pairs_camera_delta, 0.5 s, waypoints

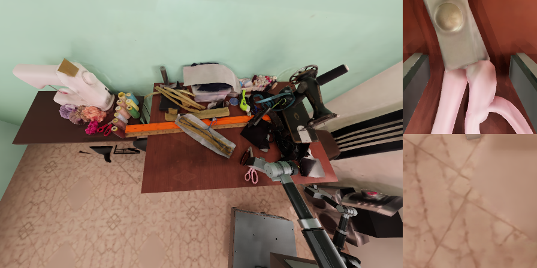R 1014 500 1095, 4 -13 99, 99 17 -2, 82. L 320 202 691, -1 27 96, 92 37 -10, 41. Base. Head 20 24. Camera 715, 5 -36 -93

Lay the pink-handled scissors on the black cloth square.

R: position x=+0 y=+0 z=+0 rotation rx=+0.0 ry=+0.1 rz=+0.0 | L: position x=+9 y=-5 z=-15 rotation rx=-1.4 ry=-0.7 rz=-0.2 grip=-41 | base forward=+0 left=+0 turn_left=+0.0 | head pan=-0.1 tilt=+0.0
